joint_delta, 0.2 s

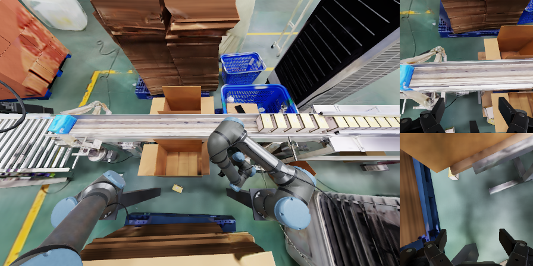R joints -41 -174 -137 47 113 -21, 217 -265 -313, -21 36 -91, 91 -26 -31, 88. L joints -46 -54 -110 -85 72 41, 374 531 416, 47 -1 -88, -2 -100 0, 88. Camera 118 -94 779, 40 1 -92, 0 -100 -1

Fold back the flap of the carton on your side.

R470492538520518491500
